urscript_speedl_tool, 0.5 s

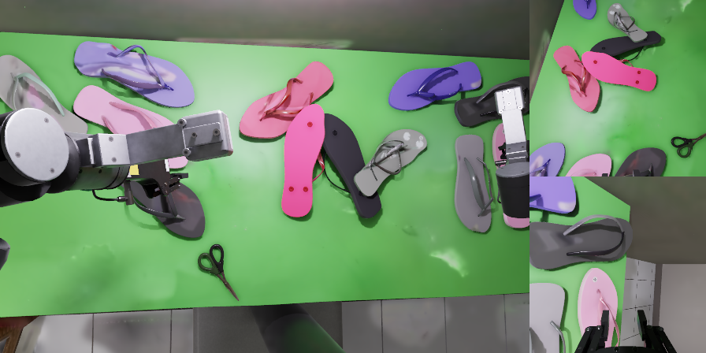R 666 720 131, 65 64 40, 68 -73 6, 32. L -41 577 57, 45 89 8, 18 0 -98, 29. Camera 848, 15 99 7, 99 -15 0

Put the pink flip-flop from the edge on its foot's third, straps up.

speedl(in_tool([0.011, -0.101, -0.105, 0.36, -0.05, -0.01]), a=5) # right
rq_move(120) # right
speedl(in_tool([0.000, 0.000, 0.000, 0.00, 0.00, 0.00]), a=5) # left
rq_move(146) # left
